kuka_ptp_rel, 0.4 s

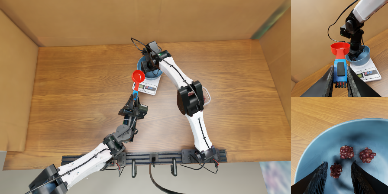R joints 24 143 127 -50 -13 7, 522 23 76, 30 37 -88, 40 -89 -23, 39. L joints -53 55 15 40 -42 32, 267 80 251, 98 -19 0, -17 -84 -51, 20. Camera 31 26 908, 34 0 -94, -4 -100 -2

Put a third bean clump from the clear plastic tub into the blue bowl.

R: PTP_REL {A1 -0.78, A2 -2.71, A3 0.23, A4 -3.48, A5 0.65, A6 0.99}
R: GRIP(40.0)
L: GRIP(7.7)
